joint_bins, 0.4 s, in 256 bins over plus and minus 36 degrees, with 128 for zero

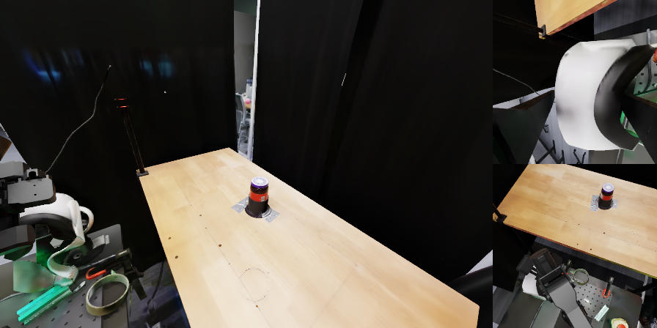R joints 58 44 41 -50 -14 65, 79 209 191, 11 63 -77, 1 -78 -63, 86. Camera 332 -320 501, 48 74 -47, 85 -53 3

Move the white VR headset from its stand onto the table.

129 129 127 130 128 128 178
